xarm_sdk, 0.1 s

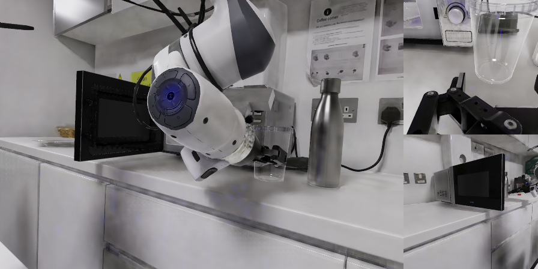R 495 -244 58, 95 10 -30, 10 -99 -2, 88. Camera -28 -469 131, 80 59 -4, 60 -80 5
arm.set_servo_cartesian([494.9, -244.4, 57.8, -177.1, -72.6, 2.9])
arm.set_gripper_position(850)

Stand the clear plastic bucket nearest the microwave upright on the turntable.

arm.set_servo_cartesian([499.5, -248.6, 52.5, -180.3, -72.7, 6.2])
arm.set_gripper_position(849)
